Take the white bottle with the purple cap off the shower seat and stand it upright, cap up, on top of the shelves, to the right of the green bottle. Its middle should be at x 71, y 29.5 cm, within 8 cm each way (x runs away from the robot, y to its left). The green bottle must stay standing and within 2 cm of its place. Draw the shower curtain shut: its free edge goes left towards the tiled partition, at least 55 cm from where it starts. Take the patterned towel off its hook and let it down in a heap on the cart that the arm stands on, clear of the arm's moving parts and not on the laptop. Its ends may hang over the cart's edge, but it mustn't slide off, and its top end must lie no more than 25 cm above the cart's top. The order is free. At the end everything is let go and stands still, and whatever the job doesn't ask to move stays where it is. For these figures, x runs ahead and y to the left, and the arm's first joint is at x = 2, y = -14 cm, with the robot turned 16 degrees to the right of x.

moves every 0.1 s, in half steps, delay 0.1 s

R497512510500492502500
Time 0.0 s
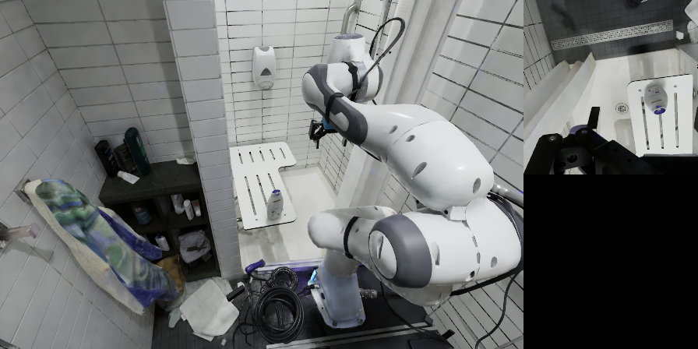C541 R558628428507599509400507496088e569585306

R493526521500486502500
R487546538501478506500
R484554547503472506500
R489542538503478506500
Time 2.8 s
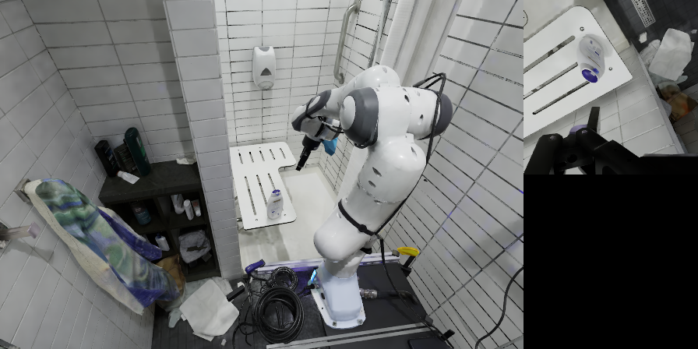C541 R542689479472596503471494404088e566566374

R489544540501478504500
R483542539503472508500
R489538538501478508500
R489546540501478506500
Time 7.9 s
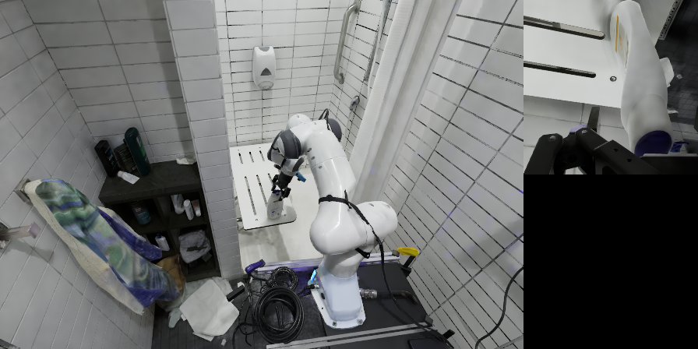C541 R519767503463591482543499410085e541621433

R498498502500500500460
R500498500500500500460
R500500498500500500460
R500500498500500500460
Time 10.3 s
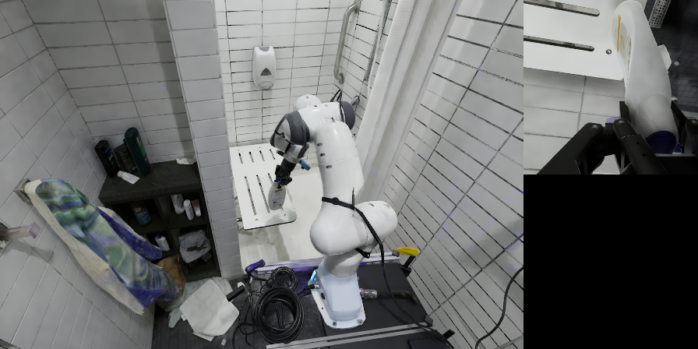C541 R521736496462591485537500407039e545595419

R507420416500516500490
R507420416500516500490
R499418417500518500490
R489418419500518500490
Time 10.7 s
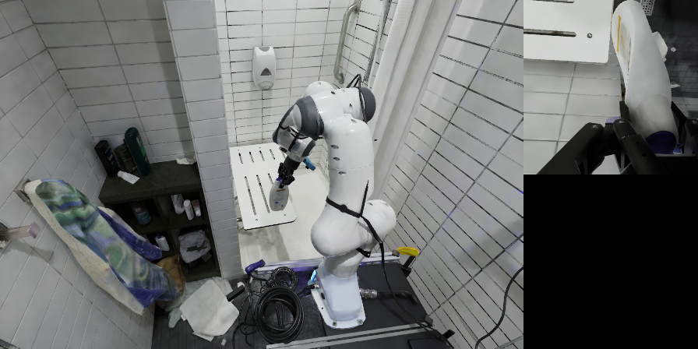C541 R522719479460591489526499403039e550578401

R475422421502516500490
R467426424502516500490
R450428428500518500490
R438432432500516500490
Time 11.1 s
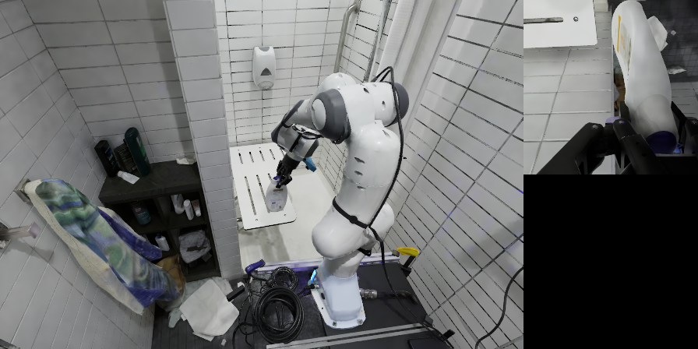C541 R514703463459591494513500401039e557568380

R440446448500514500490
R448460461500512500490
R453468468500510500490
R467476480500506500490
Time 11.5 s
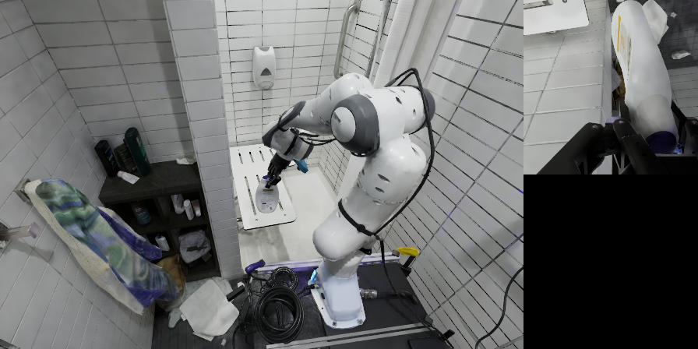C541 R503694454459591498505500400039e562565367

R463476479500506500490
R455474478500508500490
R437466470500510500490
R459476479500506500490
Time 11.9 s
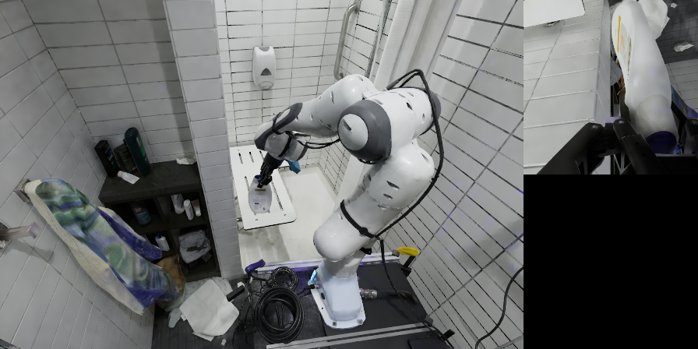C541 R492689449459591500500500400039e563565362

R466480485500506500490
R455478482498508500490
R431468471500508500490
R455476482500506502490
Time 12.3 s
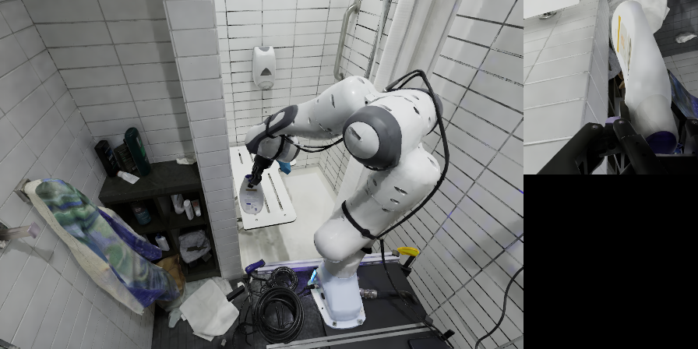C541 R483684444460592502496500400039e563565358

R464480487500506502490
R455476482498508500490
R436468473500508500490
R455476482500506500490
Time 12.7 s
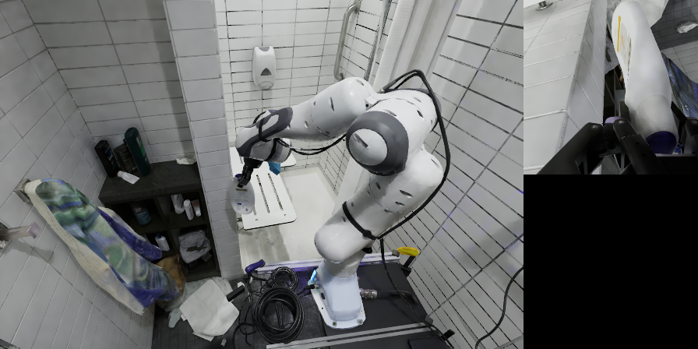C541 R473679440460592504491500400039e563565356

R470484490500506500490
R473484492498506500490
R464482487
R475486491500504502490
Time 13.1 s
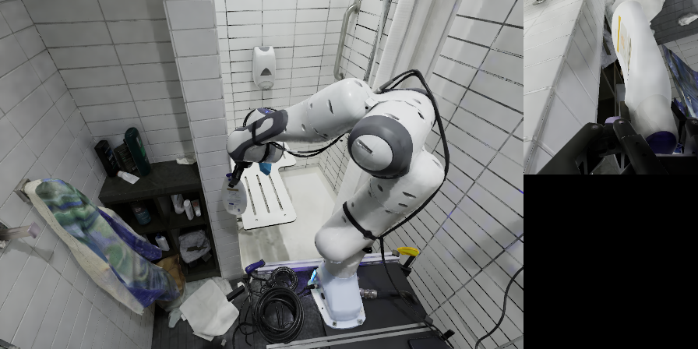C541 R467676437460592505488500401039e562565355

R481490495
R483492494
R483492494
R486490498498502500490
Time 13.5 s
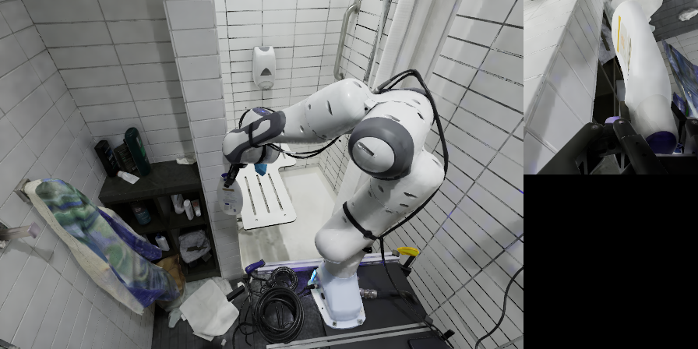C541 R464675436460591506486501401039e562565355

R485492496
R485492494498502500490
R490494497
R494496501
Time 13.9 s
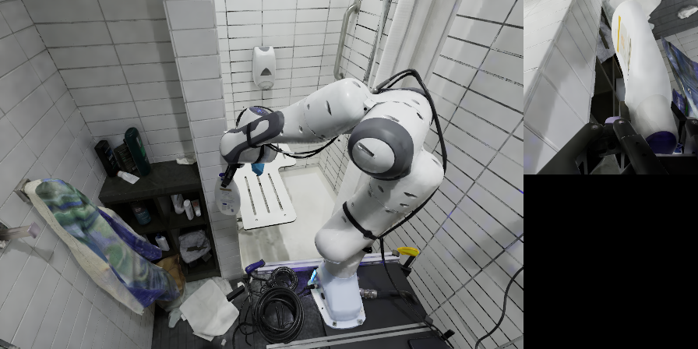C541 R462674435460591506485500401039e562565355

R498498502
hold
R498496502
R496498501
hold
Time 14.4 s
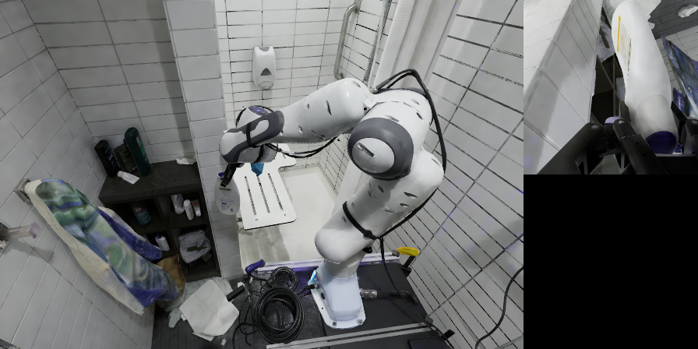C541 R461674435460591506485500401039e561565355

hold
hold
hold
R476488487500504500490
R451476479500508500490
